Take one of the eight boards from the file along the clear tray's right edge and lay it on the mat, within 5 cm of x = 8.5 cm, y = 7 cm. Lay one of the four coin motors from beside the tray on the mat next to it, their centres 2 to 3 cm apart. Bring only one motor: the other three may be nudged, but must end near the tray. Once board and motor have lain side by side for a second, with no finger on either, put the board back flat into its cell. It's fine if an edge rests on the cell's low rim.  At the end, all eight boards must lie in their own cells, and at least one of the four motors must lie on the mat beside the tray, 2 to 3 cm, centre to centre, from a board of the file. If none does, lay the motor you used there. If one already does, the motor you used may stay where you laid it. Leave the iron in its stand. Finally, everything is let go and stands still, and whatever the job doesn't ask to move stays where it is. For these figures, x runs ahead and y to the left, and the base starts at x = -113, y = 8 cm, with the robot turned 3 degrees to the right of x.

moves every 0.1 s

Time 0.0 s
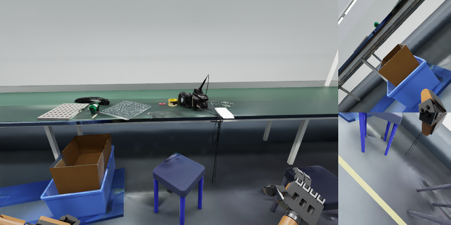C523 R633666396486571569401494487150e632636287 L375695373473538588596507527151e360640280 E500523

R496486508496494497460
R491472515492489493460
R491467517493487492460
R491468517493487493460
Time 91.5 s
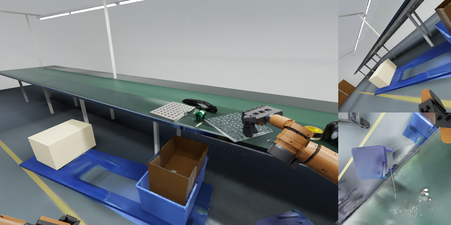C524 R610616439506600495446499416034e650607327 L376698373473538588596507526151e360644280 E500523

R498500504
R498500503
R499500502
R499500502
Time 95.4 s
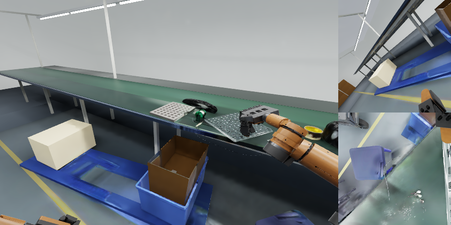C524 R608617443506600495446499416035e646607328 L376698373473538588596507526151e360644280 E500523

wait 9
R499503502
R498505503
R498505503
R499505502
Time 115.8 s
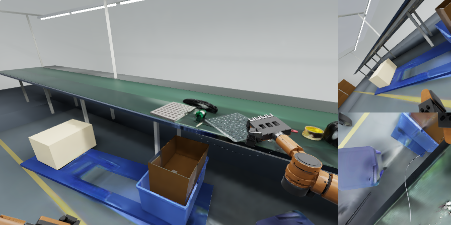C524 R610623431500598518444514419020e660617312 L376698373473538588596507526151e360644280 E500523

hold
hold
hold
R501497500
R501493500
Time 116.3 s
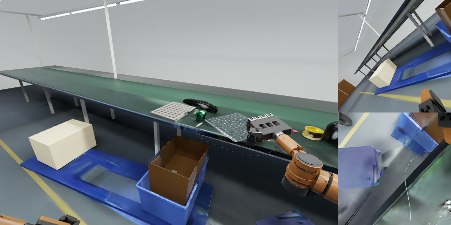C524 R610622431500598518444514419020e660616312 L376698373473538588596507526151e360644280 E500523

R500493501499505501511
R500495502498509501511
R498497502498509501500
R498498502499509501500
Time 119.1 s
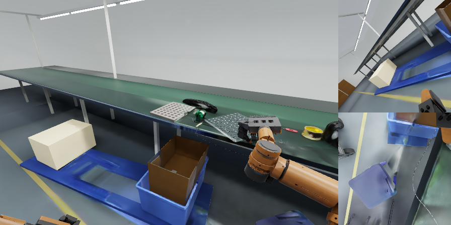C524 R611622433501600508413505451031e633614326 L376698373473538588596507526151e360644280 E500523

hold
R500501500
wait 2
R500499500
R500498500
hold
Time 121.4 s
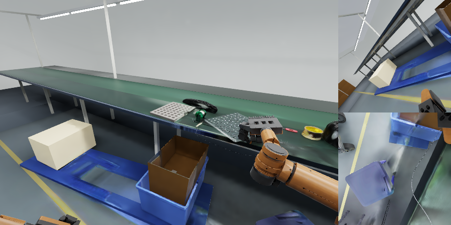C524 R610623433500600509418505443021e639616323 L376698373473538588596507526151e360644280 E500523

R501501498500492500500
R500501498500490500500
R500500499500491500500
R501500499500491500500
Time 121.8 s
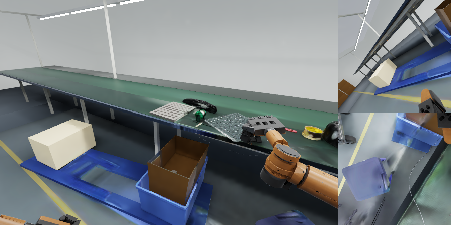C524 R609624432498600508427505432021e646616320 L376698373473538588596507526151e360644280 E500523

R500500498500490500500
R501500498500491499500
R500500498500491500500
R500500499500491500500
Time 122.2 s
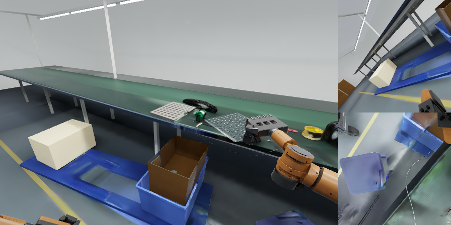C524 R609624432497600508438505421021e654616317 L376698373473538588596507526151e360644280 E500523

R500501499500491500500
R501500499500495500500
hold
hold
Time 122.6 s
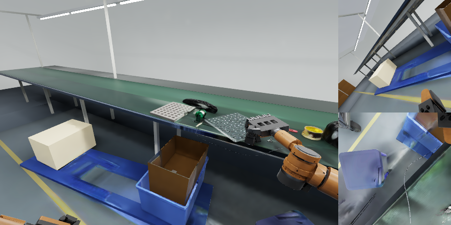C524 R609624431497600508443505418021e658615315 L376698373473538588596507526151e360644280 E500523

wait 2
R500500501
R501500502
R502500502
R501497501500500500508
R500495500500500500508
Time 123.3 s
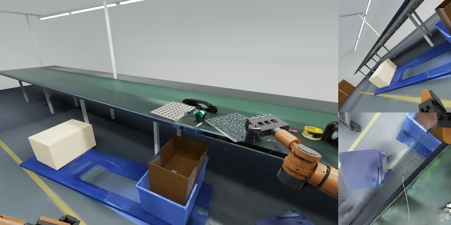C524 R609623432497600508444505418028e658615315 L376698373473538588596507526151e360644280 E500523

R499496499507501501500
R498498499514502502500
R499503499514502502500
R500502499514501502500
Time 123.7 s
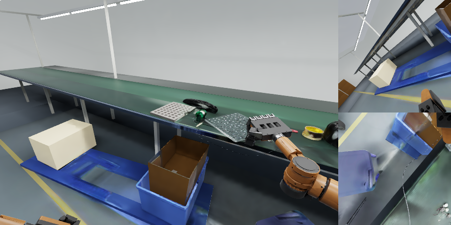C524 R608621432494596528441519421029e657621309 L376698373473538588596507526151e360644280 E500523

R501502500514502501500
R502503501514502501500
R501502501507501500500
R502502500
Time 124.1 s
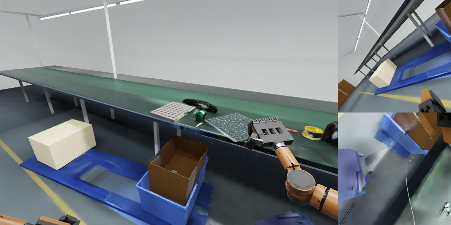C524 R609622432493591541439529426029e657624305 L376698373473538588596507526151e360644280 E500523

hold
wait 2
R500501500
R500502500
R501502499
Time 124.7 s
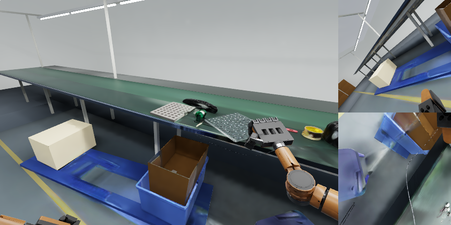C524 R609622432493591541439529426029e657624305 L376698373473538588596507526151e360644280 E500523

R501502499
hold
R500501500
R500502500
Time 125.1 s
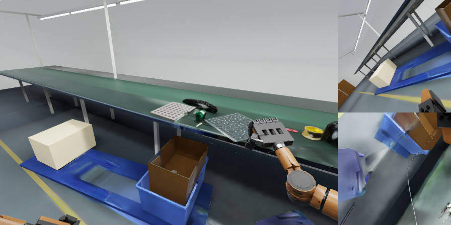C524 R609622432493591541439529426029e657624305 L376698373473538588596507526151e360644280 E500523

hold
R500501500
R500501500
R500502500
R500502500
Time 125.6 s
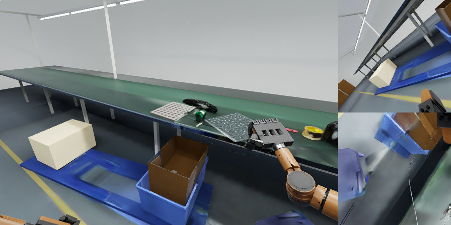C524 R609623432493591541439529426029e657624304 L376698373473538588596507526151e360644280 E500523

R500500500
hold
hold
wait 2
R500501500500500500484
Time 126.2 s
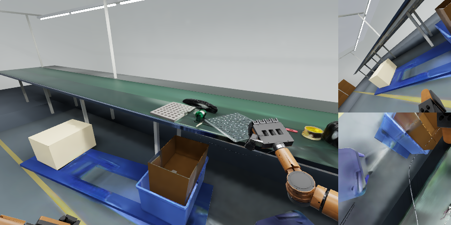C524 R609623432493591541439529426021e657624304 L376698373473538588596507526151e360644280 E500523

R500502500500500500484
hold
hold
hold
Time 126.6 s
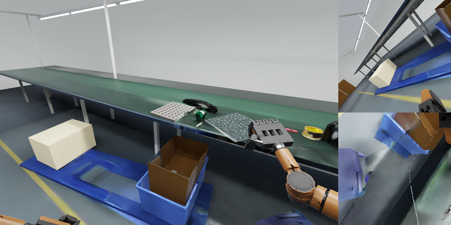C524 R609623432493591541439529426013e657624304 L376698373473538588596507526151e360644280 E500523

hold
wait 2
R500498500
R500496500
R500493500
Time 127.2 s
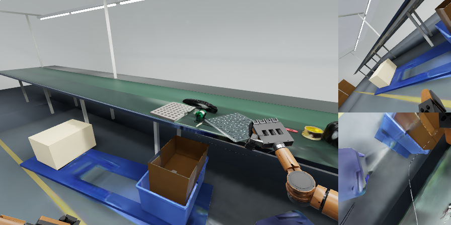C524 R609623432494591541439529426013e657624305 L376698373473538588596507526151e360644280 E500523

R500492501
R503489505
R507487509
R505492506
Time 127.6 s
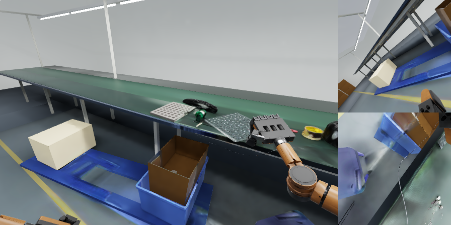C524 R611618434493591541439529426013e658623306 L376698373473538588596507526151e360644280 E500523

R501498502
hold
hold
hold
R498501497504501500523
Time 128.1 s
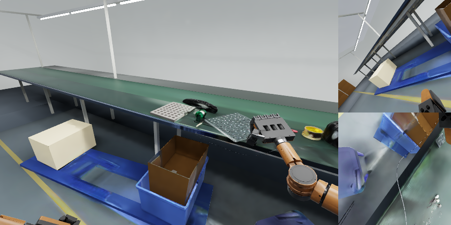C524 R611618434493590543439530427021e658623306 L376698373473538588596507526151e360644280 E500523

R497502494507502500523
R498504494506502500507
R498503495505502500500
R498503496505502500500
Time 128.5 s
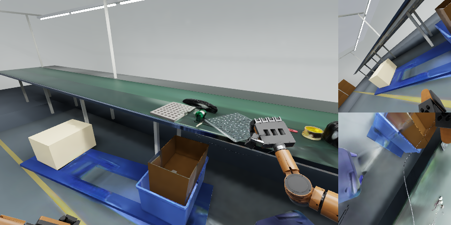C524 R610619432495586551437537432036e656625305 L376698373473538588596507526151e360644280 E500523

R497502496505502500500
R498502496504501499500
R499502497
R500503499
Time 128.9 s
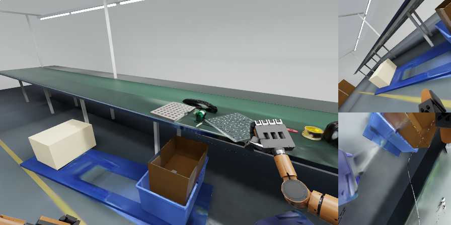C524 R609620430496583555436540434036e656625304 L376698373473538588596507526151e360644280 E500523

R500503500
R500503500
R500503500
R500503500
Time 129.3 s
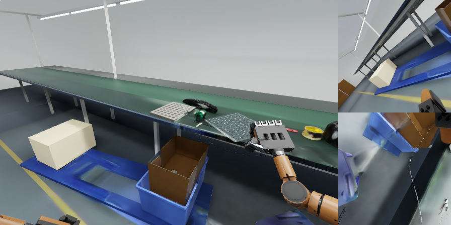C524 R609621430496583555436540434036e655625304 L376698373473538588596507526151e360644280 E500523

R500502500
R500501500
R500502500
R500502500
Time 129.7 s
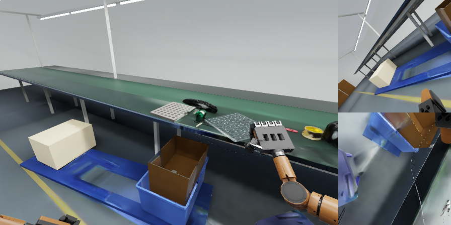C524 R609622430496583555436540434036e655626304 L376698373473538588596507526151e360644280 E500523

R500502500
R500503500
R500503500
hold
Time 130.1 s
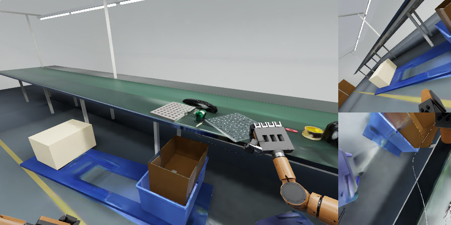C524 R609623430496583555436540434036e655626304 L376698373473538588596507526151e360644280 E500523

hold
R500501500
R500502500
hold
hold
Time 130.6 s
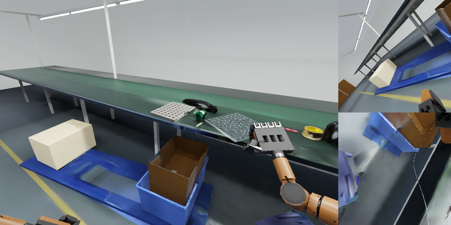C524 R609623430496583555436540434036e655626304 L376698373473538588596507526151e360644280 E500523

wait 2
R500501500
hold
R500501500500501500492
R500500500500501500492
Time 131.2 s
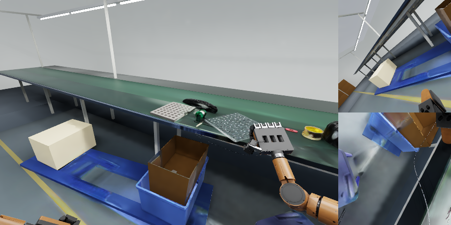C524 R609624430496583555436540435028e655626304 L376698373473538588596507526151e360644280 E500523

hold
hold
hold
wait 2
R500500500502500500500
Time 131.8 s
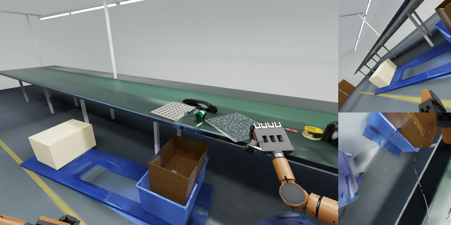C524 R609624430496583556436541435028e654626304 L376698373473538588596507526151e360644280 E500523

R500500500504501501500
R500501500504501500494
R499500500504501500494
R500500500504501500500
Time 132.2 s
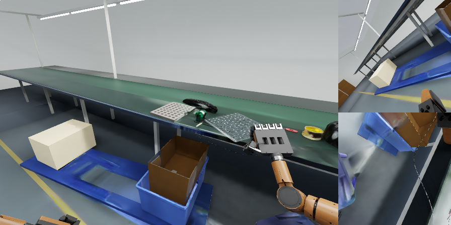C524 R609624430497579561434544439021e653626304 L376698373473538588596507526151e360644280 E500523

R499500500504501500500
hold
hold
hold
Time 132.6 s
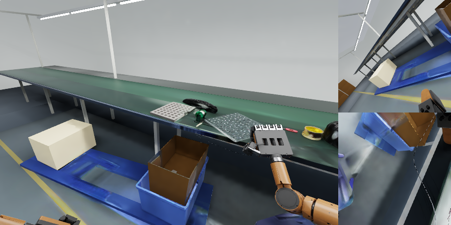C524 R609624430498578563434546441022e652626305 L376698373473538588596507526151e360644280 E500523

hold
R500498500
R500496500
R500493500
R500491501
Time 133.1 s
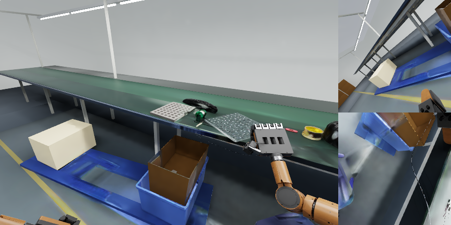C524 R609622430498578562434546440022e652626305 L376698373473538588596507526151e360644280 E500523

R503488505
R506486509
R504492505
R501498501
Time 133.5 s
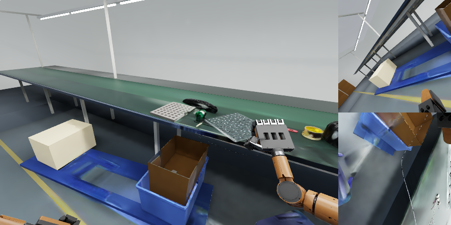C524 R611618433497578563434546440022e654625306 L376698373473538588596507526151e360644280 E500523

hold
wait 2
R505497497499499500500
R510496495497499500500
R513496495496500500500
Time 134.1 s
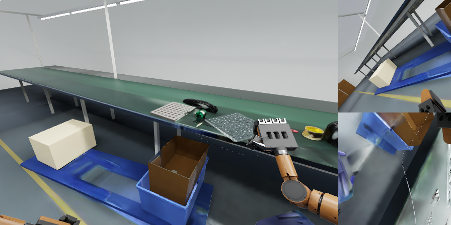C524 R613617431497580560434544439022e657624305 L376698373473538588596507526151e360644280 E500523

R508497497
R508498497498499500500
R511499496497499500500
R513499495497500500500
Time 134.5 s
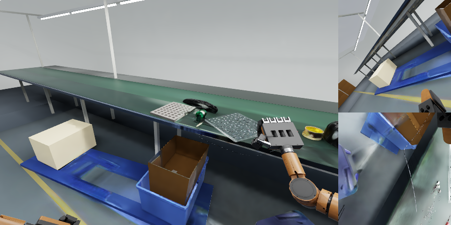C524 R618616430497582556435541436022e662623302 L376698373473538588596507526151e360644280 E500523

R513499495496500500500
R513499495496499500500
R512499495497499500500
R513500495497500499500
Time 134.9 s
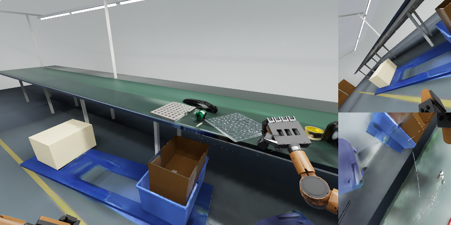C524 R623616428497586552436538433022e667622299 L376698373473538588596507526151e360644280 E500523

R513500495497500500500
R513500495497500500500
R513500495497500500500
R513500494497499500500
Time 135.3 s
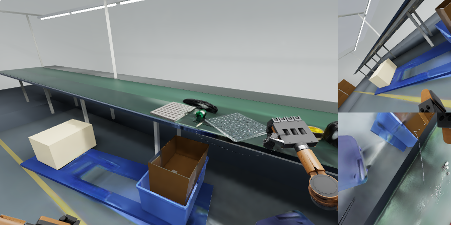C524 R629616425496588547436534431022e671620296 L376698373473538588596507526151e360644280 E500523

R508500497
R508500497498500500500
R511501495497500500500
R513501495497500500500
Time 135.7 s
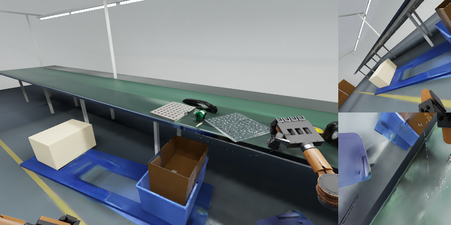C524 R633616423496590544436532430022e675618294 L376698373473538588596507526151e360644280 E500523

R513501495497500500500
R513500495497500500500
R513500495497500499500
R510501496
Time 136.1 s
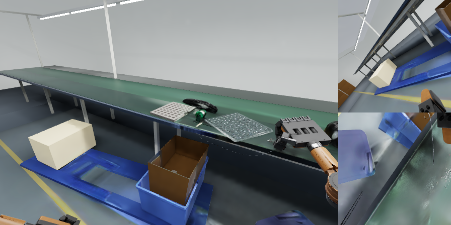C524 R638616421497592540437529428022e679615291 L376698373473538588596507526151e360644280 E500523

R510501496498500500500
R513502495497499500500
R513502495497499500500
R513502495497500500500
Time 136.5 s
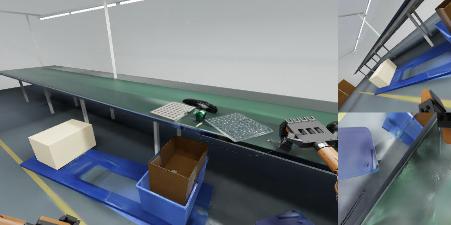C524 R643617419497593536437526426022e683612288 L376698373473538588596507526151e360644280 E500523

R513502495497500500500
R513502495497500499500
R509501497
R508501498498500500500
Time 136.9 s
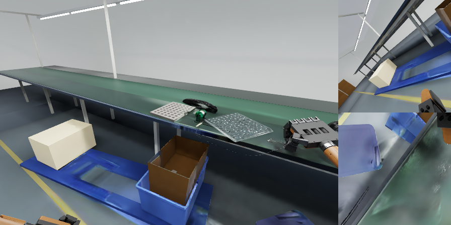C524 R647618417497595532438523425022e687609286 L376698373473538588596507526151e360644280 E500523

R510502496497500500500
R510502496497500500500
R509503497497500500500
R509502497
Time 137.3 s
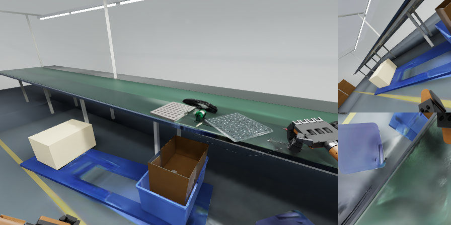C524 R651619416497596528438520424022e689606284 L376698373473538588596507526151e360644280 E500523

R508502497498500500500
R507502497497500500500
R505501498
R505501499499499499500
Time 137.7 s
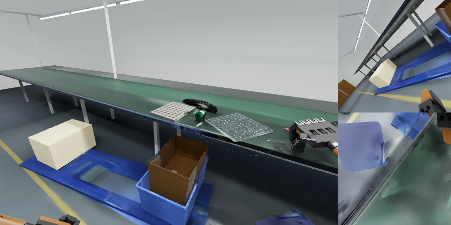C524 R654620415497597525439518423022e691603283 L376698373473538588596507526151e360644280 E500523

R505502498
R505502498499500500500
R504503499
R504502499
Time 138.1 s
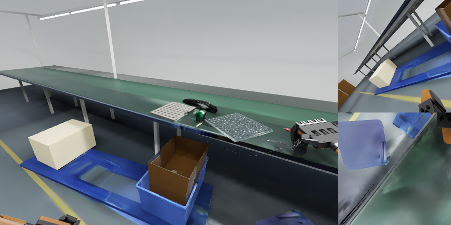C524 R655620414497597524439517423022e692602282 L376698373473538588596507526151e360644280 E500523

R504502499499501500500
R503502499
R502501499
R503501499499500500500
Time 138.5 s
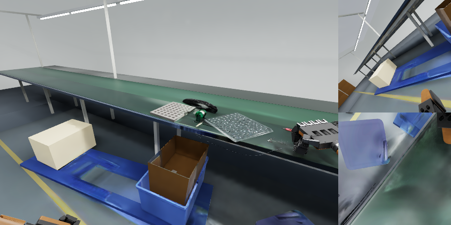C524 R657621413497597522439516423022e692602281 L376698373473538588596507526151e360644280 E500523

R503501499e503494500
R502501500
R502501500
R502501499499500500500
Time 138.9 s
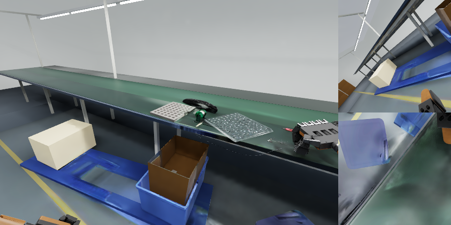C524 R657621413497598521439515423022e693600281 L376698373473538588596507526151e360644280 E500523

R502502499
R502501500
R501501500
R500502500
